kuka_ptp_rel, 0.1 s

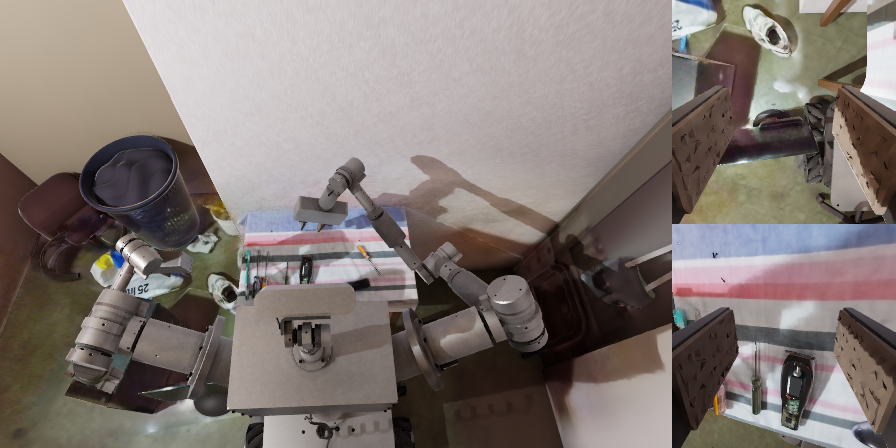R joints 149 -108 -98 -78 30 106 50, 433 28 143, 11 31 -94, 1 -95 -31, 49. L joints 87 85 -82 -137 -28 118 -39, 286 443 143, 17 0 -99, -2 -100 0, 50. Camera -191 -49 1241, 50 -1 -87, -3 -100 -1

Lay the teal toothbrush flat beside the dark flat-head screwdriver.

END
